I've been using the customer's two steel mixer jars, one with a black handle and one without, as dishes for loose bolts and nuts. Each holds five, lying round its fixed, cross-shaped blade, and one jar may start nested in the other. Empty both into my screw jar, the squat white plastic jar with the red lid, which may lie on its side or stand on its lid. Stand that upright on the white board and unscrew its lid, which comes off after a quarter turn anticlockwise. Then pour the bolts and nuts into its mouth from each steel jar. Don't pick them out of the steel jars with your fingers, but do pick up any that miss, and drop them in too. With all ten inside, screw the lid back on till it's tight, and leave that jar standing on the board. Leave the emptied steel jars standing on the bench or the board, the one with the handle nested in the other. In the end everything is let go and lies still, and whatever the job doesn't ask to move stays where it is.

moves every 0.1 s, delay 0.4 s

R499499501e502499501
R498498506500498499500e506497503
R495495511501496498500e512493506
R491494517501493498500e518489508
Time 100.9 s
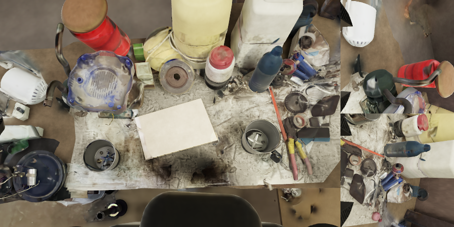C572 R613660285470558576593500538095e603664177 L364662307537558573589501455095e379646190

R487493522501492498500e523484512
R484491526501491498500e528480516
R479490529500489498500e530476520
R475490531500488498500e532472525
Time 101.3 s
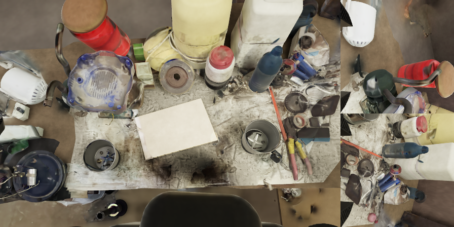C572 R611659288468558575591498541095e606662179 L364662307537558573589501455095e379646190

R470490533500488499500e532468528
R466490533499488499500e531464532
R462491533498489499500e529460537
R458493532497490500500e525458540
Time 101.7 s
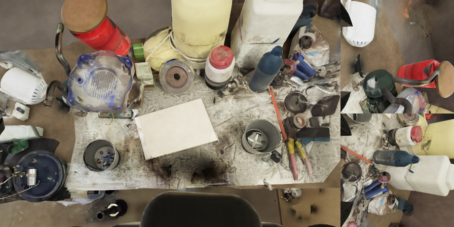C572 R603654299459558571584495553095e617653186 L364662307537558573589501455095e379646190

R456495530496490500500e520455543
R455497529495492500500e515454546
R454500528494494500500e509453549
R454504527493496500500e502453551
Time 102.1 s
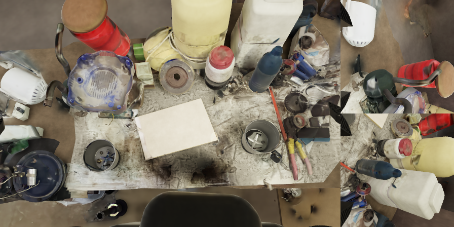C572 R586649315447559561573495568095e630636202 L364662307537558573589501455095e379646190

R455507526492499499500e496454552
R457510525491501498500e489456552
R458511524491502498500e483457551
R464515523492504496500e478459547
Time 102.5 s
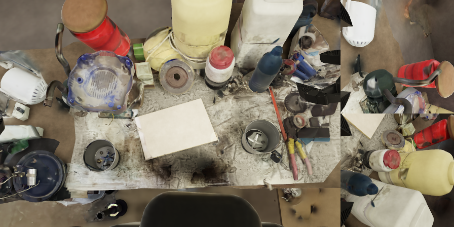C572 R569648325442562553567500574095e634620219 L364662307537558573589501455095e379646190

R468517521492506494500e474464545
R471519519492507493500e470468542
R474520518493507493500e468472538
R478521516494508492500e467476534
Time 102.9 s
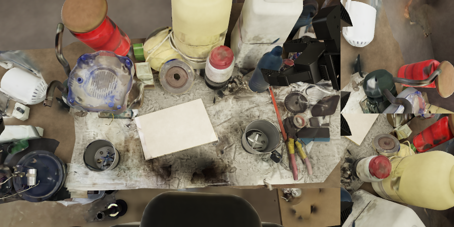C572 R550652335444569546569508572095e629602239 L364662307537558573589501455095e379646190

R482521514495508492500e467480530
R485519511496507492500e468483525
R489517510497507492500e471487521
R491514508498506493500e475490517
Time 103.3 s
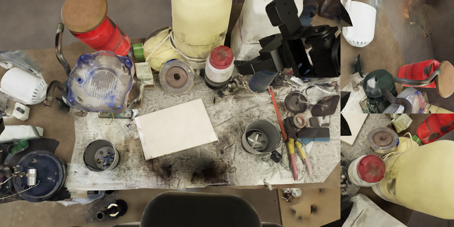C572 R538659342455578543576509564095e617589256 L364662307537558573589501455095e379646190

R494512506498505495500e479493513
R497509504498504496500e485495509
R499505503499502497500e491497505
R500503502e496499502
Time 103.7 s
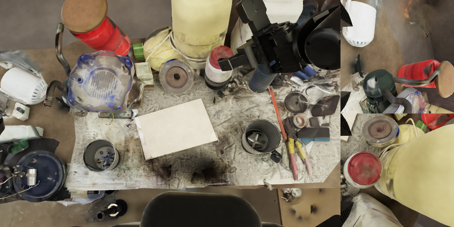C572 R532665347468585543583503555095e605583266 L364662307537558573589501455095e379646190

R501502501
hold
hold
hold
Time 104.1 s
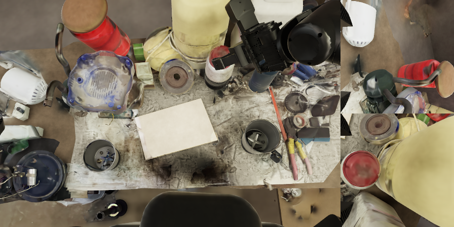C572 R530668348474587543586500552095e599581269 L364662307537558573589501455095e379646190

R499506502
R497511504
R496514505
R496514505
R497514505
R497514505
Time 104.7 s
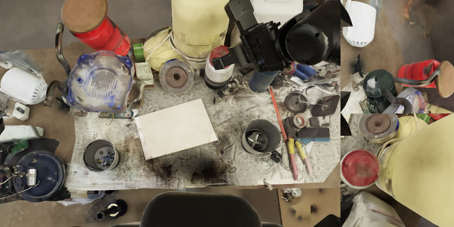C572 R530670349474587543586500551095e598581270 L364662307537558573589501455095e379646190

R497512505
R497512505
R497512506
R497510505
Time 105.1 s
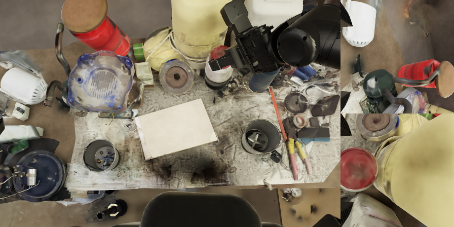C572 R528675351475587543586500551095e596584273 L364662307537558573589501455095e379646190

R497509504
R497508505
R498509504
R499505503501500500460
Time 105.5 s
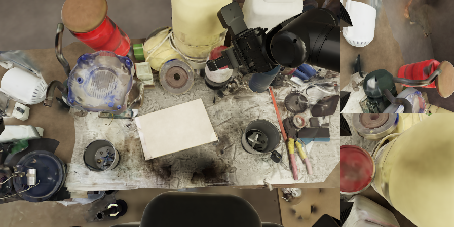C572 R527680353475587542586500551095e594586276 L364662307537558573589501455095e379646190

R500502501500500500460
R500500500500500500460
R500500499500500500460
R500499498500500500460
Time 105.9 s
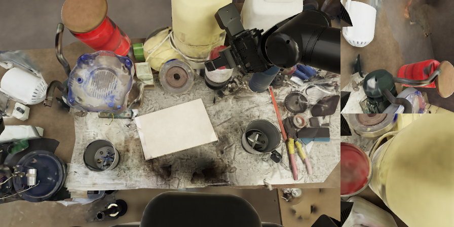C572 R526683355474587543586500551093e593588277 L364662307537558573589501455095e379646190

R500499499500500500460
R501498500500500500460
R500484492
R500469485
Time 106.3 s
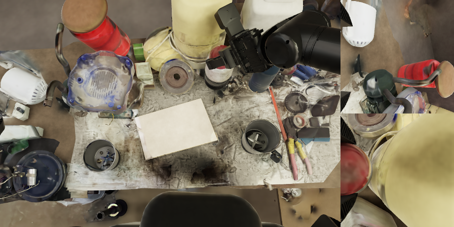C572 R526683355474587543586500551075e593588277 L364662307537558573589501455095e379646190

R498474491
R498489498
hold
hold
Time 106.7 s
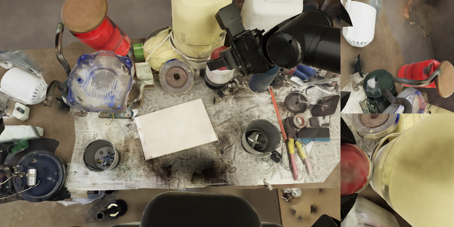C572 R527680352475587542586500551075e593586276 L364662307537558573589501455095e379646190

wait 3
R489483487500495500490
R479468473500490500490
R479472478501491501490
R488487486501495501490
R492495488500496500490
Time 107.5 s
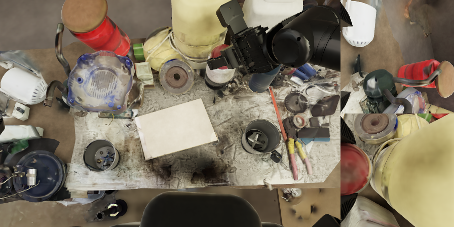C572 R526674350474587542585500552075e595583274 L364662307537558573589501455095e379646190

R491494489500496500490
R490493489500496500490
R491494488500496500490
R490494489500495500490
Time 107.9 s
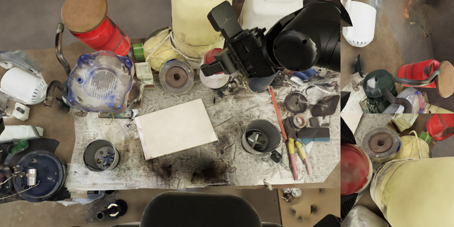C572 R520666342470587540580500560075e596578270 L364662307537558573589501455095e379646190

R494496493500497500490
R494499493500497500490
R492502490500496500490
R490502488500495500490
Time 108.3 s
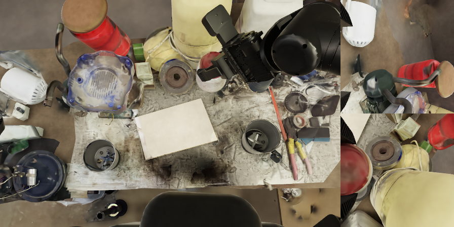C572 R516664337468587538576500565075e596577269 L364662307537558573589501455095e379646190

R489502488500495500490
R489502489500496501490
R489503488500496501490
R490503488500495500490
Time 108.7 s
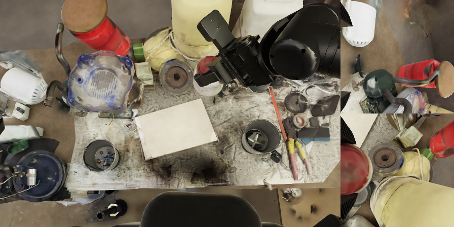C572 R514664334466587536573500568075e596576269 L364662307537558573589501455095e379646190

R492502492500496500490
R492504492500497500490
R492507490500497500490
R491509489500496500490
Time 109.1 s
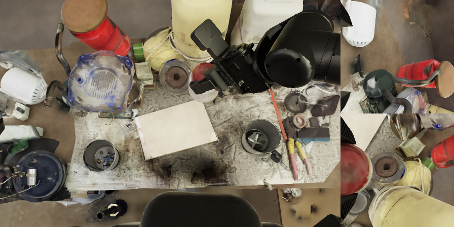C572 R510665329464587534569500572075e595576269 L364662307537558573589501455095e379646190

R491509490500496500490
R491509490500496500490
R491509490500496500490
R491509489500496500490
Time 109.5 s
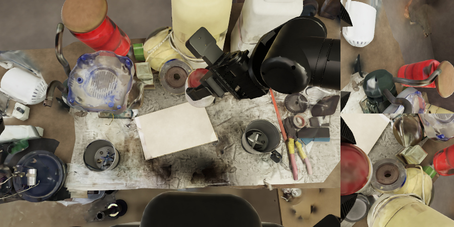C572 R507666325463587532566500575075e595577270 L364662307537558573589501455095e379646190

R493506492500497500490
R494508493500497500490
R493510494501497500490
R493513491500497500490
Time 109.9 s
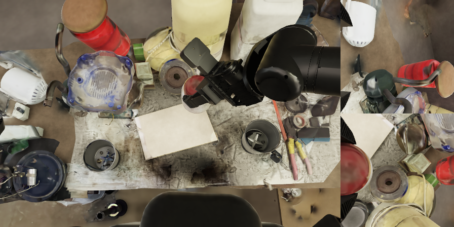C572 R504670321461587530562500579075e594578271 L364662307537558573589501455095e379646190

R494513492500497500490
R494513492500497500490
R494514492499497500490
R495514492499497500490
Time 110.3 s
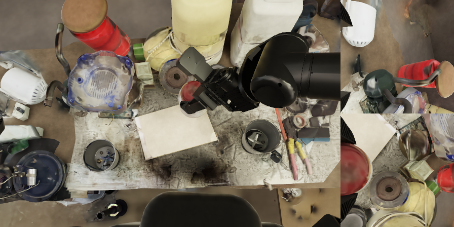C572 R502673318460587529559500581075e593579272 L364662307537558573589501455095e379646190

R496511493
R495511493500498500490
R495512494
R496513493500498500490
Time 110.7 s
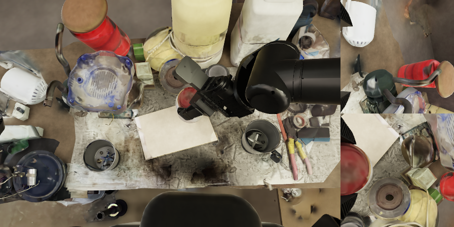C572 R499678316459587528555500583075e592581274 L364662307537558573589501455095e379646190

R496512494499497500490
R496511494
R497510496500498500490
R498509496
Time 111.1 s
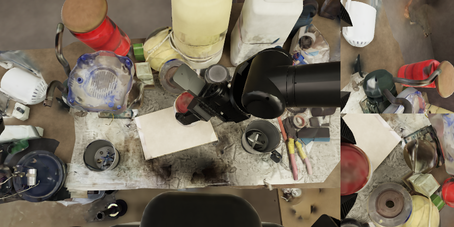C572 R498681313458587527553500585075e591583276 L364662307537558573589501455095e379646190

R497508495
R497507496
R498507497500498500490
R498507497
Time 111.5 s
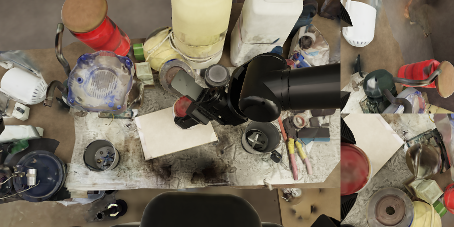C572 R496685311457587525551500586075e590585278 L364662307537558573589501455095e379646190

R498506497
R499505498
R500505499
R500506499
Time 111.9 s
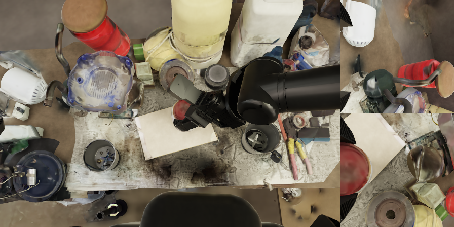C572 R495687310456586525549500587075e590587279 L364662307537558573589501455095e379646190

R500506499
R500505499
R499504499
R499504499
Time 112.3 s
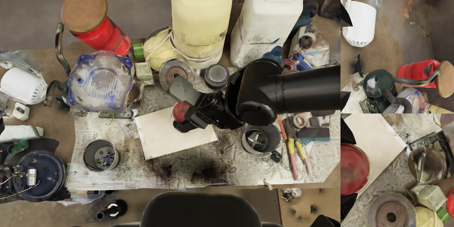C572 R495689310456586525549500587075e589588279 L364662307537558573589501455095e379646190

R500504500
R500504500
R500505500
R500505500
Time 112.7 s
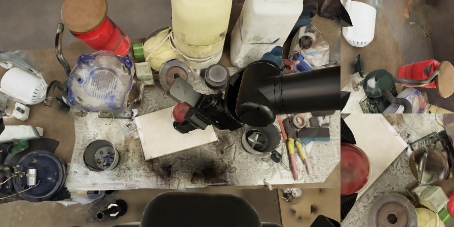C572 R495690309456587525549500587075e589588280 L364662307537558573589501455095e379646190

R500504501
R500504501
R500504501
R500504500
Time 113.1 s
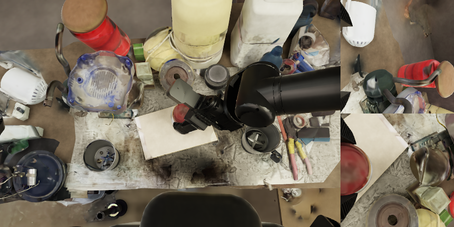C572 R495691309456587524549500587075e589589280 L364662307537558573589501455095e379646190

R500503501
R500502500
R501502500
R501502500
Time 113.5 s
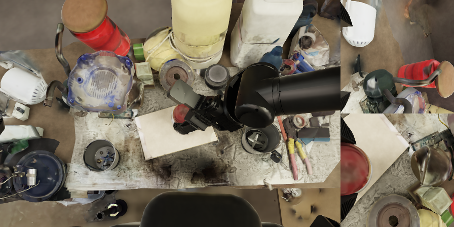C572 R495692309456587524549500587075e589590280 L364662307537558573589501455095e380646190

R501502500
R501502500
R501502500
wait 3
L513508497500502500500
L525516495501505499500
L532521494501506499500
L520514496500503499500
L521514495500504499500
L527517494501505499500
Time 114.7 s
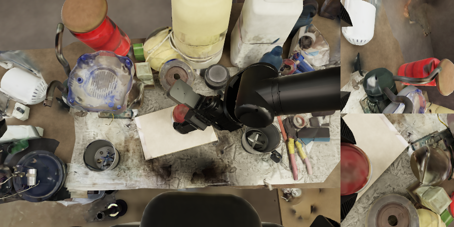C572 R495692310456586525549500587075e589590280 L367664306538557573588501453095e380647189

L532522493501506499500
L520514496501504499500
L521512495500503499500
L527513492501504499500
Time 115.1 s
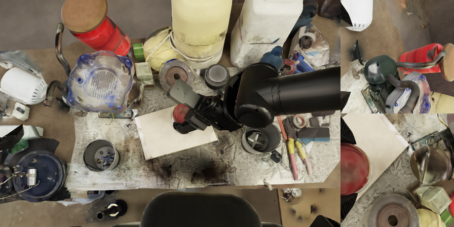C572 R495692310456586525549500587075e589590280 L376670304543556571585500448095e384651186

L534517490501506499500
L520511494500503499500
L521508493500503499500
L528508490501504499500
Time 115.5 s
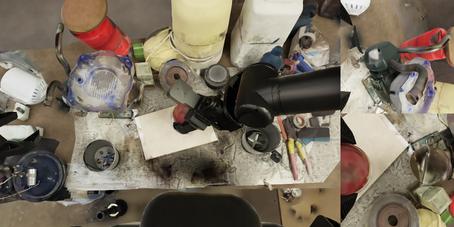C572 R495692310456586525549500587075e589590280 L386676302548554569582500443095e387654182

L535510487501504499500
L535507486501504499500
L535504485501504499500
L534503485501504499500
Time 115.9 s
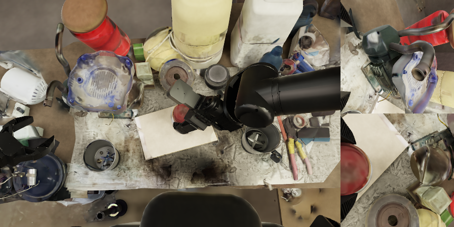C572 R495692310456586525549500587075e589590280 L396680299553553567579499438095e391656178

L522502490
L522501490501502499500
L528501488501502499500
L535501485501503499500
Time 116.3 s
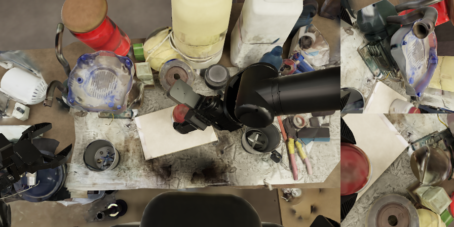C572 R495692310456586525549500587075e589590280 L410682294557551565575499434095e397658172

L523500490
L523500491501502499500
L529501490501502499500
L537501487501503498500
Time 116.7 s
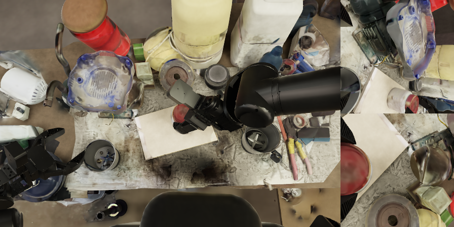C572 R495692310456586525549500587075e589590280 L421683289560549563573499432095e402658167

L524500491
L524501493500502499500
L530501492501502499500
L538500490501502498500
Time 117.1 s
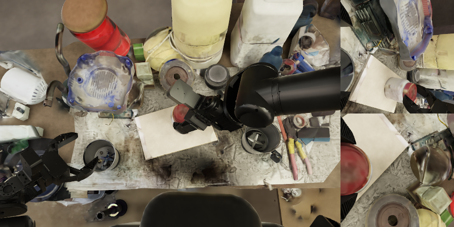C572 R495692310456586525549500587075e589590280 L431683285562547562571500429095e406657163

L524500493
L525502496501501499500e499493496
L530505499501501499500e496494499
L537505497501503498500
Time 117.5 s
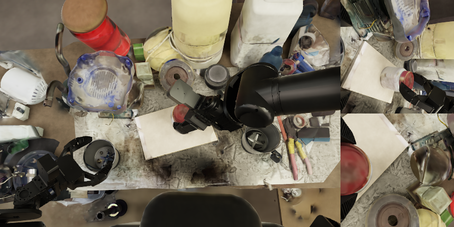C572 R495692310456586525549500587075e589590280 L443683282565545561569500428095e410656159

L535508502
L535510507501501498500
L533509508
L531511512
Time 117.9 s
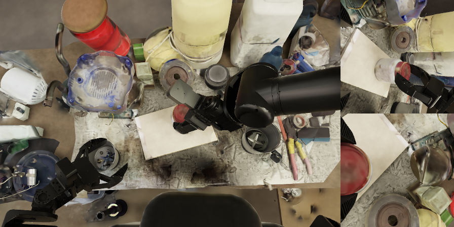C572 R495692310456586525549500587075e589590280 L454684281566544562568500427095e411655158

L530514516501500498500
L530515518e492521527
L519510510e493511518
L518509511501500499500
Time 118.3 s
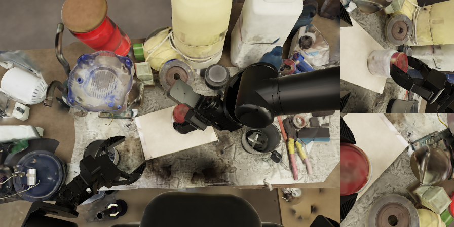C572 R495692310456586525549500587075e589590280 L466688284567542562568500427095e408659163

L523514517
L527515518
L519509512501500499500
L515507510
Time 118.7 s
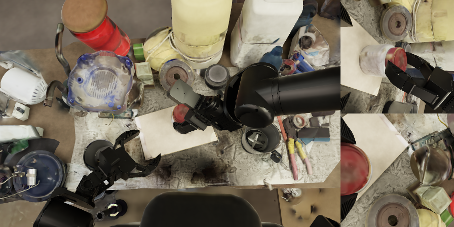C572 R495692310456586525549500587075e589590280 L476693290567540563568500427095e406666171

L514509510
L513508510
L511506508501499499500
L509505507
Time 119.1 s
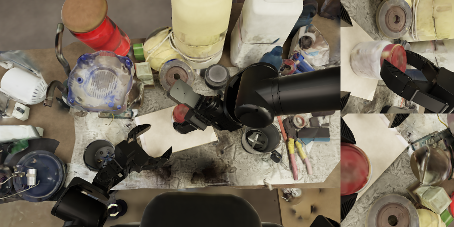C572 R495692310456586525549500587075e589590280 L484698296567539563569500427095e408673179

L507505505
L505503504
L505503504
L505503504
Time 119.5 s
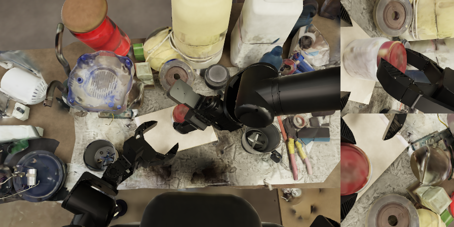C572 R495692310456586525549500587075e589590280 L488701299567538564569500428095e410677183

L505503504
L504503503
L502502502
hold
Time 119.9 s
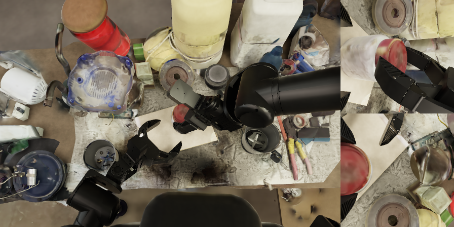C572 R495692310456586525549500587075e589590280 L491702301567538564569500428095e412678185

hold
hold
hold
hold
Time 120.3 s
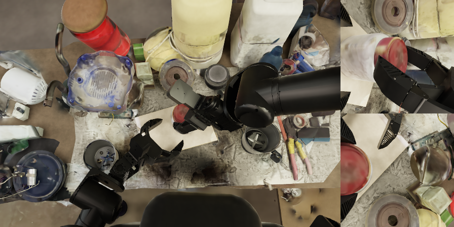C572 R495692310456586525549500587075e589590280 L492703302567538564569500428095e413680187

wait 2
L508504509
L515508515
L516507516
L513506513
L508504509
L507502507
L506501507
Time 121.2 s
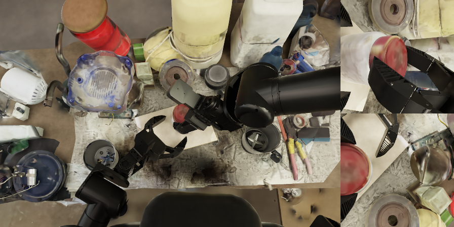C572 R495692310456586525549500587075e589590280 L495705306566538565570500428095e415682190

L506499506
L505500504
L505500504
L504500504
